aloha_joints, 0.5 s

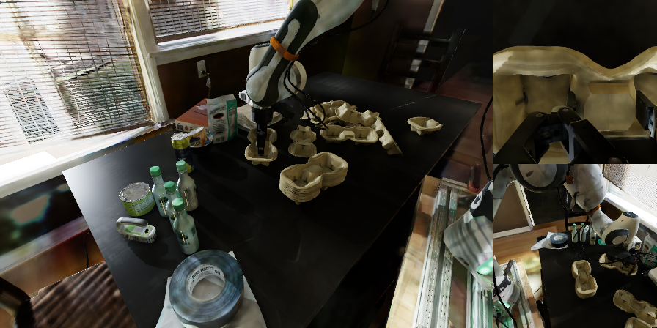R joints -13 41 1 -109 -1 151 -41, 619 -127 67, 3 -1 -100, -52 85 -2, 59. Camera 199 506 540, 50 -64 -58, -80 -59 -4
[-0.223, 0.711, 0.021, -1.895, -0.022, 2.636, -0.714, 0.67]

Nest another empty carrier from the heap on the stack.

[-0.225, 0.605, 0.020, -1.962, -0.019, 2.570, -0.718, 0.21]
